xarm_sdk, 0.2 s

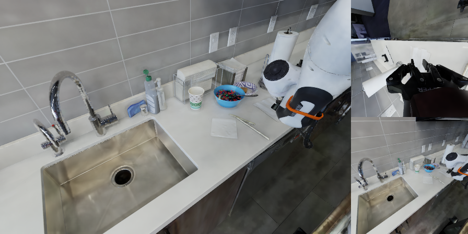R 454 -228 139, 7 -72 -69, 2 70 -72, 37. Camera 167 505 623, 66 -36 -66, -51 -86 -5
arm.set_servo_cartesian([454.2, -228.4, 139.1, -134.1, 3.9, -177.8])
arm.set_gripper_position(353)

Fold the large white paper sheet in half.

arm.set_servo_cartesian([450.1, -226.0, 140.4, -134.6, 3.8, -178.4])
arm.set_gripper_position(349)
